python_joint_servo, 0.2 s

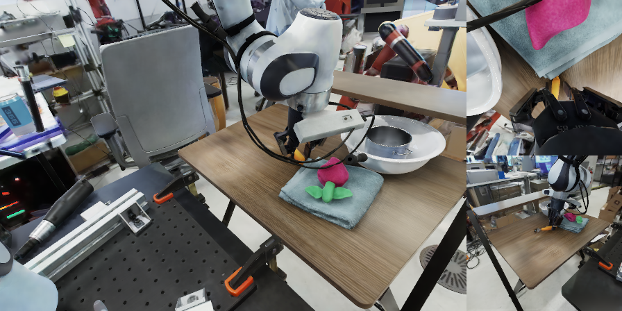R joints -7 45 11 -111 12 161 -79, 615 67 16, 7 21 -98, -93 37 1, 41. Camera 187 -326 419, 42 72 -55, 80 -58 -14
arm.servo_j([-0.122, 0.792, 0.191, -1.944, 0.201, 2.811, -1.375])
arm.gripper.move(0.041)

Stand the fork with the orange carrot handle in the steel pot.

arm.servo_j([-0.109, 0.800, 0.181, -1.934, 0.193, 2.815, -1.376])
